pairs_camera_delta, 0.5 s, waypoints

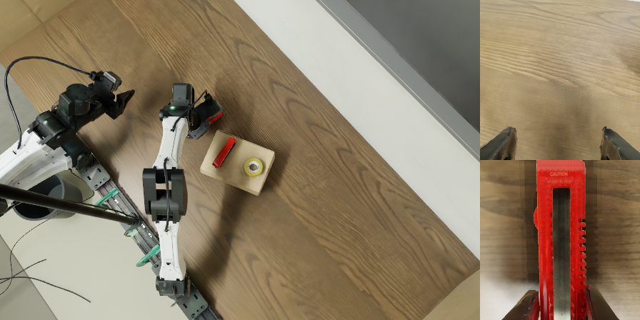R -125 -120 1257, 26 0 97, 63 76 -17, 25. L -342 -212 1108, 55 -56 62, 78 60 -14, 44. Camera 1225, 0 -23 -97

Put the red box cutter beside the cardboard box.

R: position x=+0 y=+8 z=+6 rotation rx=-1.0 ry=+0.4 rz=-0.1 grip=-6 | L: position x=-1 y=+0 z=+0 rotation rx=-0.4 ry=-0.7 rz=-0.1
